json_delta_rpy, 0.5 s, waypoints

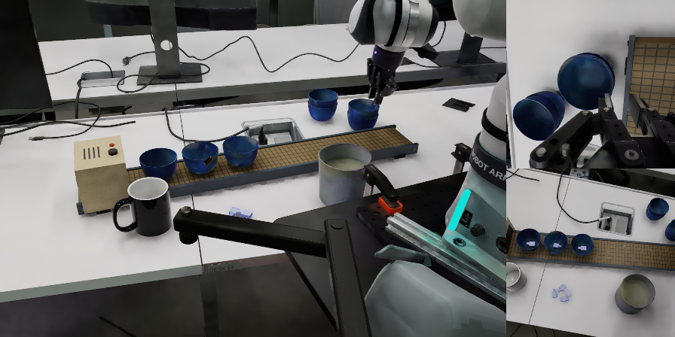R 615 -210 124, 23 -2 -97, -97 7 -23, 25. Camera -384 528 667, 79 -30 -54, -36 -93 0

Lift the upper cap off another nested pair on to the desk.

{"arm": {"position": {"x": 7.4, "y": -6.7, "z": -11.1}, "rotation": {"roll": 0.5, "pitch": 0.8, "yaw": 0.6}}}
